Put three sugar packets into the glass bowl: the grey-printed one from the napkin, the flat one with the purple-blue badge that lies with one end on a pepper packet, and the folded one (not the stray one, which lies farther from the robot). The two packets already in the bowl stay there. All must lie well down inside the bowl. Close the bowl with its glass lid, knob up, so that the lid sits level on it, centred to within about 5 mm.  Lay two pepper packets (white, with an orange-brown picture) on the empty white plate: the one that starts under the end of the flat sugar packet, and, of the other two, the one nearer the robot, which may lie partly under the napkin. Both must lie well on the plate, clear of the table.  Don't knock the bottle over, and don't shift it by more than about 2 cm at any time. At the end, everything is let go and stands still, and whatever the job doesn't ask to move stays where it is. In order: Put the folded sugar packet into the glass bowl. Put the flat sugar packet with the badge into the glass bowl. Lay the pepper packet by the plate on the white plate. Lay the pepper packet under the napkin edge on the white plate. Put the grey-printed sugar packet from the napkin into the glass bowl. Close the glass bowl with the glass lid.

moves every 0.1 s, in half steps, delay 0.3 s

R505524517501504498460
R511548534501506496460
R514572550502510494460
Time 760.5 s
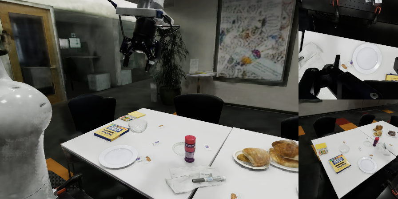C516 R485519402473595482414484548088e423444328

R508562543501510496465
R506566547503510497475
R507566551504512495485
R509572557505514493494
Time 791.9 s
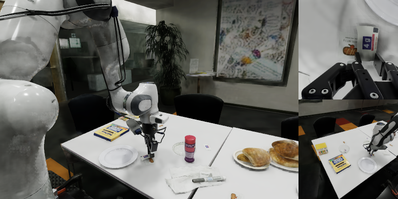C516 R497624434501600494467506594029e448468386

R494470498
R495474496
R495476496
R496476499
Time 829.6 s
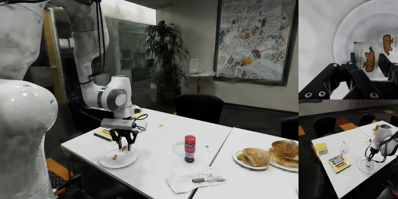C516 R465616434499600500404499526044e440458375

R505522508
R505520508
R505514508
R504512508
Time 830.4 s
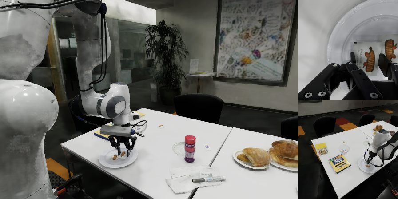C516 R464624434499600500403499526044e442462381

R504502506501502498512
R504500506499502497512
R504498506
R505498504
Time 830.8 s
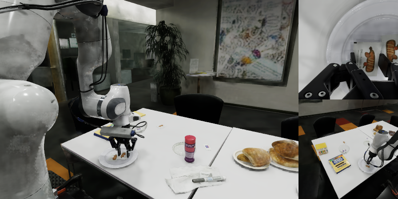C516 R464625435499600500403499526049e442463382

R505498504
R506498502
R504498501
R504500499
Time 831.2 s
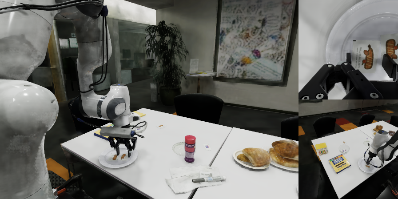C516 R464625435499600500403499526056e442463383

hold
hold
hold
hold
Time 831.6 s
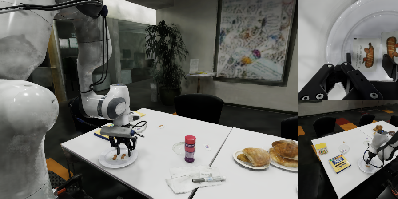C516 R464625436500600500404500527056e442463383

hold
hold
hold
hold
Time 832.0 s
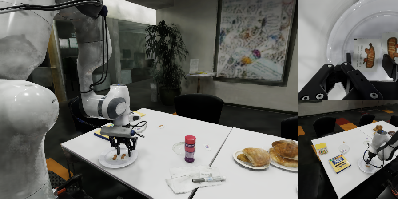C516 R464625435500600500404500527056e442464383

R520462490
R541426481
R566422471502500501508
R582428462503498499508
R590444452502496501506
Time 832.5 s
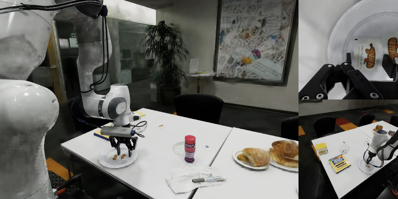C516 R465625435500600499404500528056e442463382

R563466455
R559480455502494501500
R561486456502494501500
R571486456502494501500
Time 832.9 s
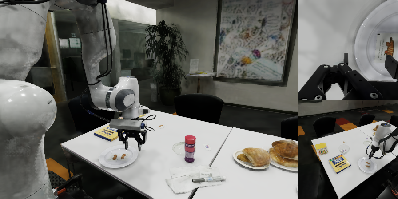C516 R477616432501600499404501529064e443459375

R558486463502494501500
R563484466502494501500
R569484468504494501500
R579484465504494501500
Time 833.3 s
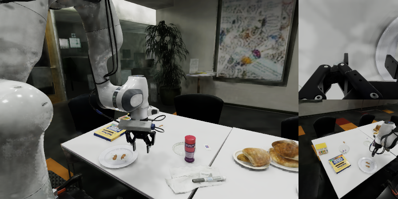C516 R487615426501600499404501529064e447458372

R563488472503494503500
R566490471
R568492471
R577494470
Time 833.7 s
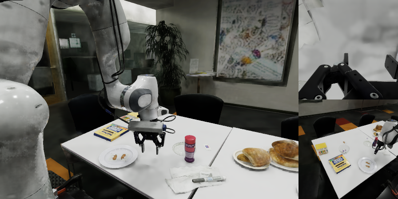C516 R496614422501600499404501528064e450458370

R561498477
R566500477
R570502476
R580502472
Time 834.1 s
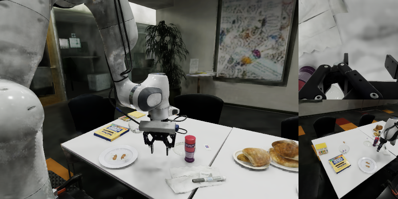C516 R508612416501600499404501527064e454458367

R566502477
R570502476
R572504477504496501500
R582502474504494501500
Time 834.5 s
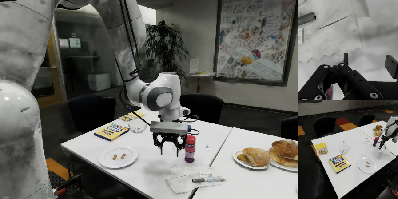C516 R519611411501600499404501527064e458459365

R565504479504494501500
R569504478503496503500
R572506477503496503500
R576504477503496503500
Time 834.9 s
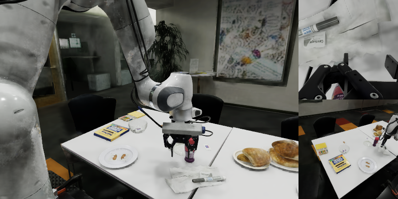C516 R528611407501600498404502526064e461461364

R566506481506496502500
R559512485506496502500
R548518490506496502500
R541520493505496504500
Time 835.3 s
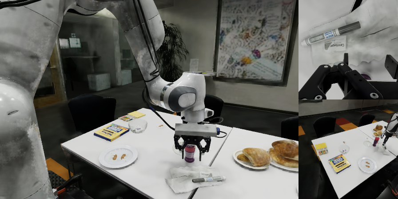C516 R540610402501600498403502525064e466463363

R536520496505496504500
R530518498505496504500
R525514501506498502500
R523512502506498502500
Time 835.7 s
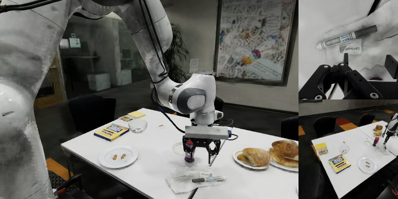C516 R547611399501600498403502525064e469466363

R521512501506498502500
R519512500506496502500
R517510500506496502500
R513510500506496502500
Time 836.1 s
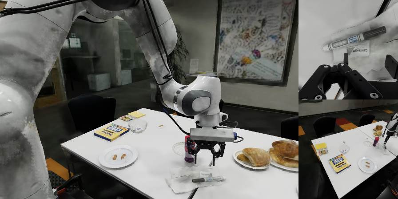C516 R550613397501600498403501525064e472468363

R508508503506498502500
R504506506506498502500
R502504507506498502500
R502504507506498502500
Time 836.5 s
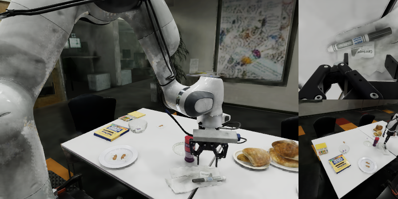C516 R553613397501600498403502525064e473469363

R502504507506498502500
R502504505
R501504504
R501504504
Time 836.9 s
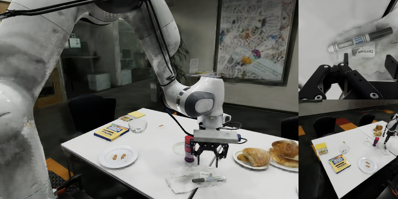C516 R553614397501600498403501525064e473469363

R499502504
hold
hold
hold
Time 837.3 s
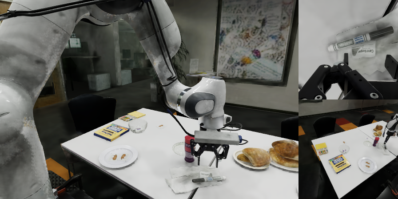C516 R553614397500600500403500524064e474470363

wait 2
R501512503516494497500
R502524505529488496500
R503536503543484494500
R500544494547482494500
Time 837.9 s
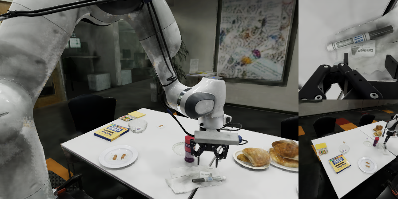C516 R553614397500600500403500524064e474470362

R497546490536486494500
R497542490523490496500
R494536498512494496500
R493526508506496496500
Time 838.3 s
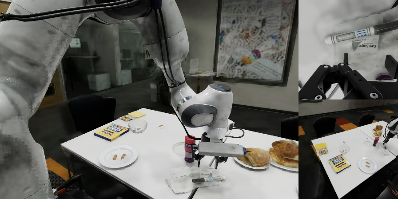C516 R554619399500598521401496516064e480472353

R493520512502498494500
R495518509
R497516503
R498516499
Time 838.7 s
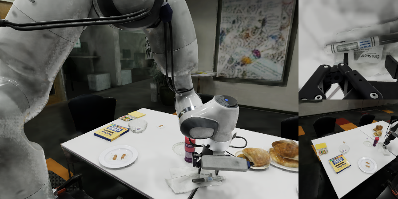C516 R554624398500596529401496513064e485476346

R499516497
R499514497
R501512498
R501510498
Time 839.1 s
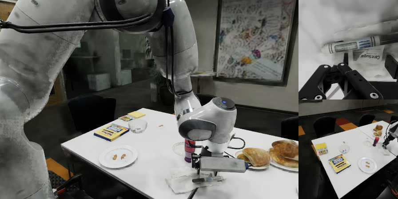C516 R553625399500596530401496512064e486477346

R501508498
R503506499
R503506499
R503504499499500497493
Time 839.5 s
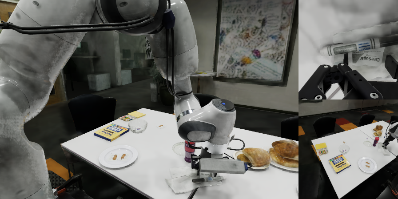C516 R553626399500596530401496512064e486478346

R501502498499500497493
R499502497500498500490
R498500499
R498498499500500500483
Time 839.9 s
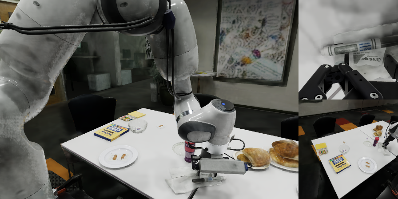C516 R553627399501596529401497512060e487478346

R498498499500500500486
R498498499500500500489
R498498499500500500489
R498498499500500500489
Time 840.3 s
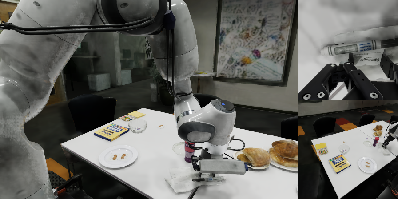C516 R554627399501596530401498512050e487478346

hold
hold
hold
R498496499
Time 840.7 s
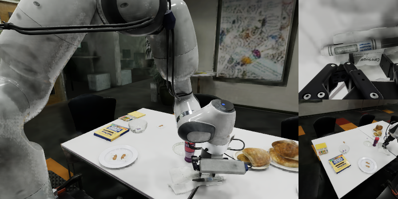C516 R554627399501596530401498512049e487478346

R499492502
R499490504
R500486506
R501482509
R503478510
R503468510
R503460510
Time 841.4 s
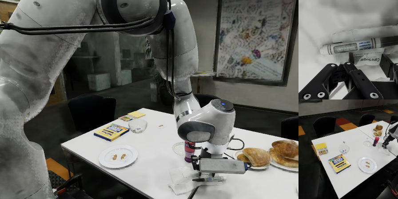C516 R553626399501595530401498512049e487478346

R500446506
R495434502
R489444500
R486460497496502505490
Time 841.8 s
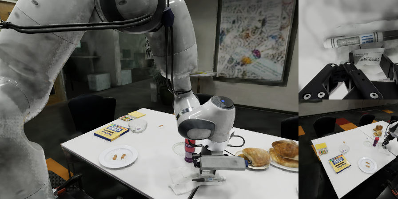C516 R555624401503595530401499511049e485477346

R481476495496504505490
R479488494495504507490
R479494493495504507490
R481494493495504507490
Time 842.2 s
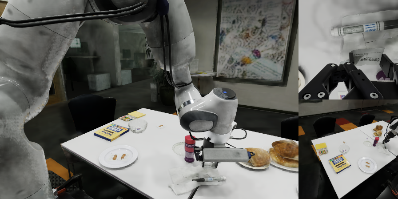C516 R557617402503595531401500510049e483473346

R486492493496502505490
R492492493
R496494494
R499498496
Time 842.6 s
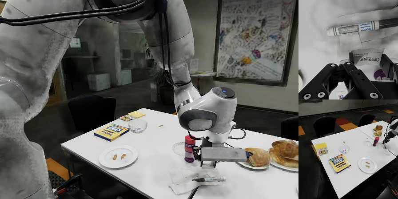C516 R555617402502595530401498512049e482472347

hold
R501504498
R503504499
hold
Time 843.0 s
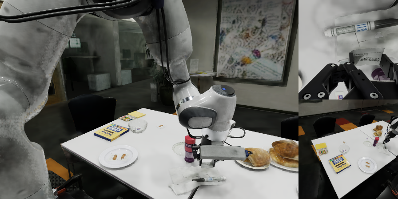C516 R554616401501596529401497512049e481471347

hold
R502502501
R501502503
R501502503
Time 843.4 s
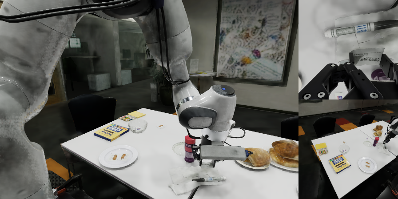C516 R554616401501596529401497512049e481471347

R501502503
R501502503
R503502503
R501502503
R503502503
R501502503
R501502503
R504482501
R504462501
R501420504
R498380506498500499490
R480356525496498499490
R462346541492496499490
R441382557492496499490
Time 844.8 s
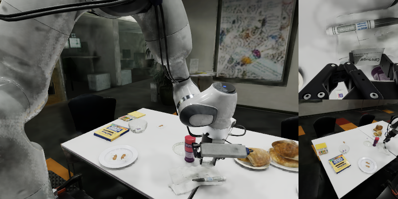C516 R554612401501596529401497512049e479469347

R428420565492498499490
R424454564492498499490
R442478537494500500490
R448490537494500500490
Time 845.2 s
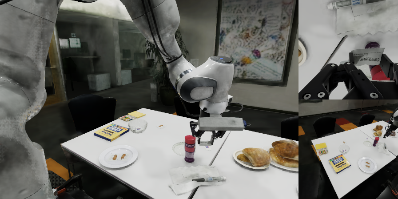C516 R552593409500596527401498510049e469461348

R452492540492500499490
R447494551492498499490
R457492542494498498490
R453492547
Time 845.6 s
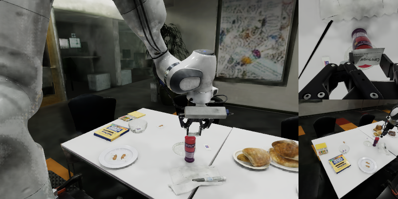C516 R543590419500597525400497509049e463458352

R455492548494500498490
R450492556492500497490
R461492543495500496490
R458492551497498497490
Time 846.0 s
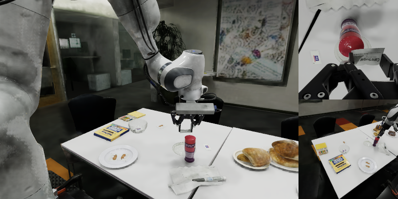C516 R536590428499598522400497508049e461458355

R461490554497498497490
R458492563495498496490
R468492552
R466492558
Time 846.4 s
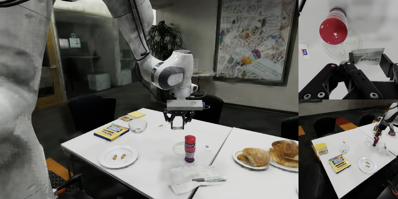C516 R529590435498598519400497508049e460458358

R467496562496500499490
R462498571494500498490
R471500557
R469502563496498501490
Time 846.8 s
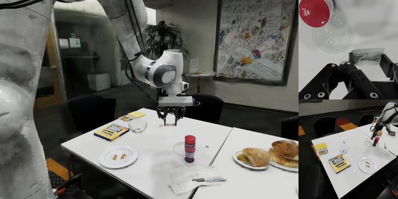C516 R522590443499598517400498506049e458458361

R467504567
R462504576494498500490
R472504560
R468504565
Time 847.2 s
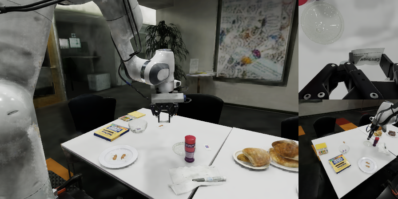C516 R515589452500599515400499506049e456458365

R467502569496498501490
R461502577494498500490
R471502562
R467504567496498501490
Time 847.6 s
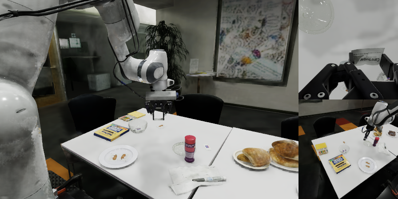C516 R508589462500599513400499505049e455461370

R467506569494498500490
R461506577494498500490
R471504564
R467506569496498501490
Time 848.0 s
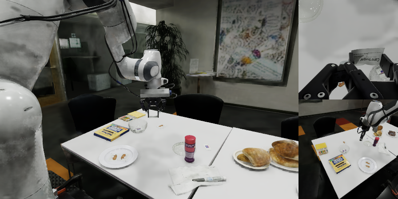C516 R501589471500599511400499504049e454463375

R465506573494498500490
R460506581494498500490
R469504568
R466508571
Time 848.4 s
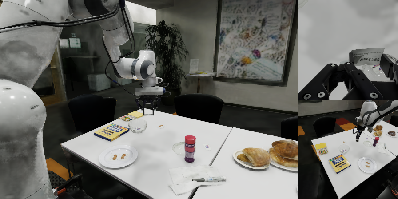C516 R495590480500600509400499503049e453466380

R465510573494498500490
R460512581494498500490
R469510568
R469528569496498499490
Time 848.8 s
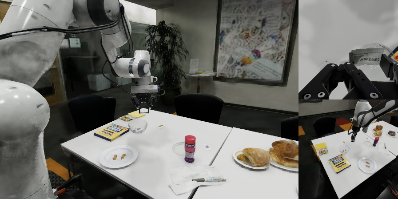C516 R489590488499600507400499502049e452470385

R469542568494498498490
R468554571494498500490
R471574564494498500490
R478588556494498500490
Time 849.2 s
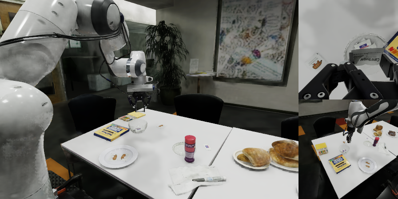C516 R482591498499600504400499502049e451476391

R489582543494498498490
R497580531
R502570524
R503558520
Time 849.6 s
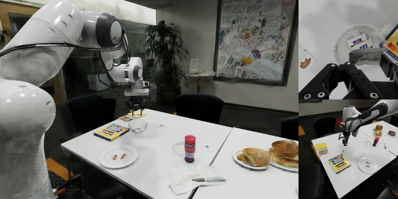C516 R477601505499600501400499501049e450485398

R504550518
R503542520
R501536520
R501530520
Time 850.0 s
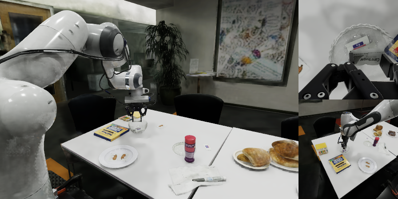C516 R476611506499600498400499501049e451492402

R501526520
R501524520
R501520520
R502518518
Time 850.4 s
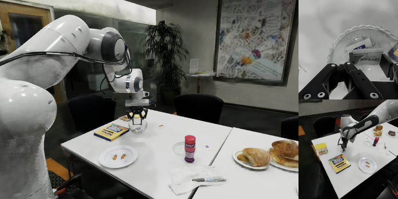C516 R476616506499600498400499501049e451496404

R500516517
R500516517
R500514517
R500512517505498498514
